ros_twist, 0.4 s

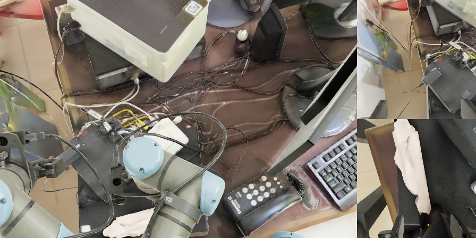R 304 -2 260, -5 -6 -100, 100 -4 -4, 60. L 379 261 428, 47 -1 -88, -3 -100 0, 88. Camera 62 -8 1461, 34 -5 -94, -14 -99 0

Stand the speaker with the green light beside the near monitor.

right_twist: {linear: {x: 0.099, y: -0.108, z: 0.169}, angular: {x: 0.05, y: -0.10, z: -0.70}}
right_gripper: {position: 0.087}
left_twist: {linear: {x: 0.000, y: 0.000, z: 0.000}, angular: {x: 0.00, y: 0.00, z: 0.00}}
left_gripper: {position: 0.088}
